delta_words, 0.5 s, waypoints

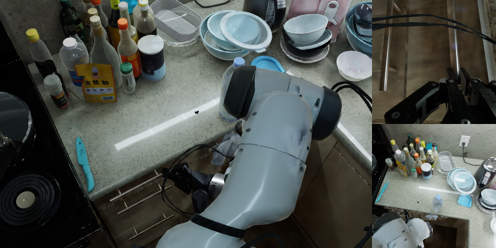R -65 1111 545, -89 25 39, -15 -95 26, 13. Camera 1030, 0 83 55, 100 0 0

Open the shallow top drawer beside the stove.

R right 16 near 29 tipaway 0 close 13
